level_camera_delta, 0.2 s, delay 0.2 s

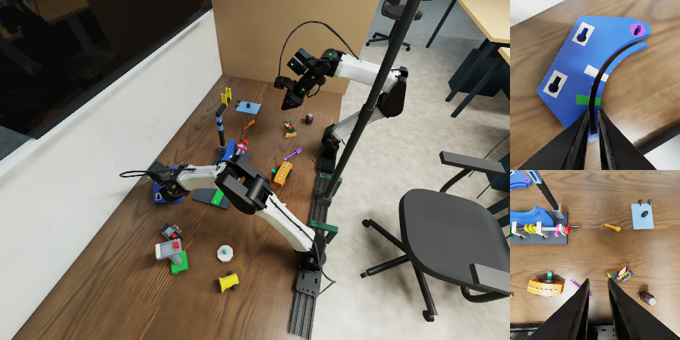R 126 557 780, -47 86 20, 31 -6 95, 25. L -322 758 475, -36 86 37, 74 1 68, 13. Camera 782, 0 79 62, 100 0 0

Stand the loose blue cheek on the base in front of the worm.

R500500500500500500501 L503500499500500499499
